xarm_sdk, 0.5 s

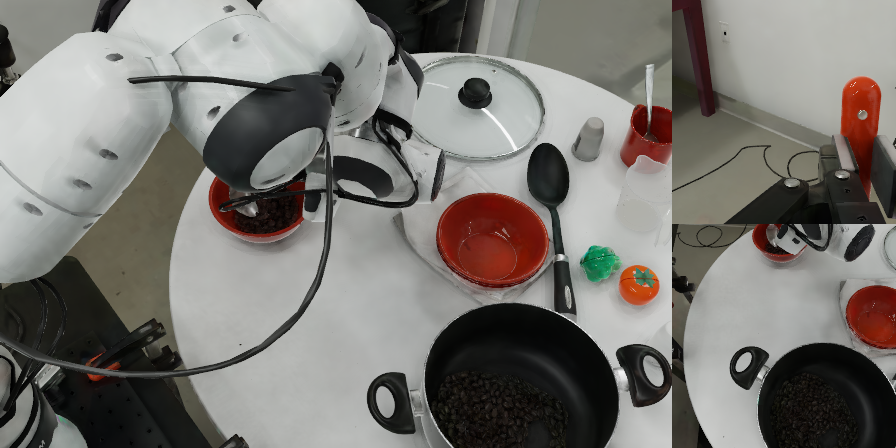R 438 272 154, -48 85 -21, 87 49 -4, 15. Camera 68 -480 1072, 36 46 -81, 79 -62 0
arm.set_servo_cartesian([438.4, 271.9, 153.7, -170.1, -77.5, 109.4])
arm.set_gripper_position(148)

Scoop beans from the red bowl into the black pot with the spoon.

arm.set_servo_cartesian([442.5, 275.8, 140.8, -179.1, -72.8, 116.9])
arm.set_gripper_position(0)
